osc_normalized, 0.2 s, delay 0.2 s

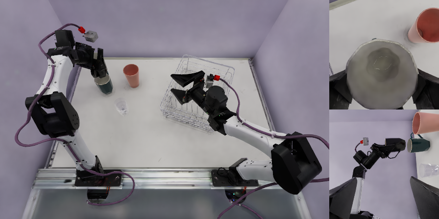R 334 -32 284, 80 60 -3, -2 -1 -100, 87. L 502 345 219, 70 -27 -67, -35 -94 1, 79. Camera -111 12 855, 49 0 -87, 0 -100 0

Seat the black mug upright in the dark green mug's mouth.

[0.000, 0.000, 0.000, 0.000, 0.000, 0.000, -1.00, -0.002, 0.003, -0.003, 0.000, 0.000, 0.000, 0.13]
